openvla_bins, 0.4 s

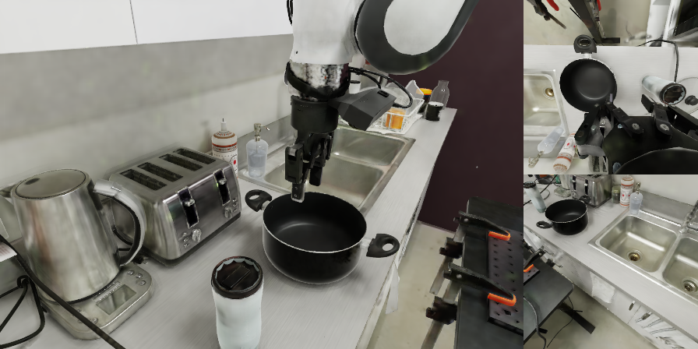R 80 26 536, -1 89 45, -56 37 -74, 65. Camera 526, 2 -89 -46

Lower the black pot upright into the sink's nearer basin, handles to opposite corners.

122 155 151 129 126 126 165
